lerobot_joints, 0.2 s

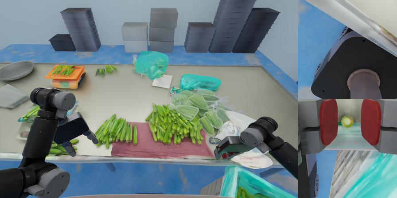R joints -82 74 -120 99 16 -94 -149, 373 -437 27, 7 0 -100, -3 -100 0, 26. L joints -116 -107 103 -94 11 123 -47, 384 376 136, -1 0 -100, 53 -85 -1, 106. Torso joints 206. Base. Head 0 47. Camera 77 2 864, 69 1 -73, 1 -100 -1
{"right_j1.pos": -82.4, "right_j2.pos": 74.4, "right_j3.pos": -120.0, "right_j4.pos": 98.8, "right_j5.pos": 15.6, "right_j6.pos": -93.9, "right_j7.pos": -148.5, "right_grip.pos": 25, "left_j1.pos": -116.0, "left_j2.pos": -107.5, "left_j3.pos": 102.8, "left_j4.pos": -93.7, "left_j5.pos": 11.4, "left_j6.pos": 123.0, "left_j7.pos": -47.3, "left_grip.pos": 100, "t1.pos": 206.0, "forward.pos": 0.0, "left.pos": 0.0, "turn_left.pos": 0.0, "pan.pos": 0.0, "tilt.pos": 46.6}

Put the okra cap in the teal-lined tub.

{"right_j1.pos": -82.4, "right_j2.pos": 74.4, "right_j3.pos": -120.0, "right_j4.pos": 98.8, "right_j5.pos": 15.6, "right_j6.pos": -93.7, "right_j7.pos": -148.5, "right_grip.pos": 31, "left_j1.pos": -116.0, "left_j2.pos": -107.5, "left_j3.pos": 102.8, "left_j4.pos": -93.7, "left_j5.pos": 11.4, "left_j6.pos": 123.0, "left_j7.pos": -47.3, "left_grip.pos": 100, "t1.pos": 206.0, "forward.pos": 0.0, "left.pos": 0.0, "turn_left.pos": 0.0, "pan.pos": 0.0, "tilt.pos": 46.6}
